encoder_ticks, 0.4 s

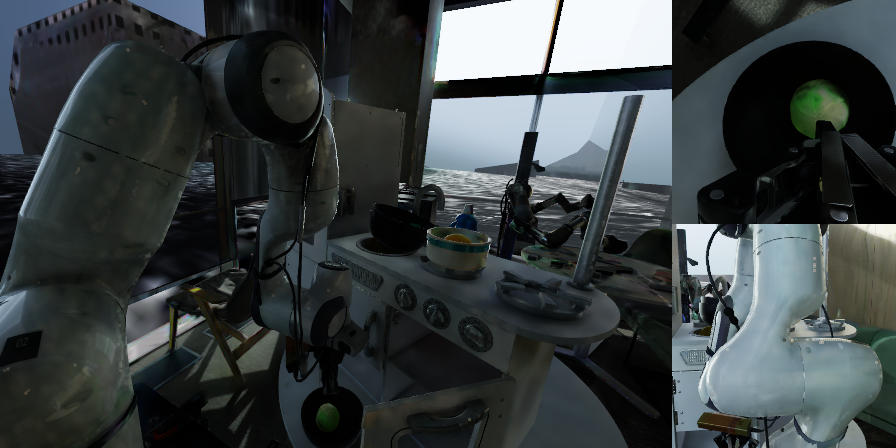R joints -23 23 6 -150 -19 173 52, 405 -90 117, 1 1 -100, 79 62 1, 1. Camera -79 -352 687, 86 46 -24, 48 -88 4
1781,2310,2117,346,1831,4016,2638,1

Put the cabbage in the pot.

1777,2339,2112,349,1829,4059,2631,40
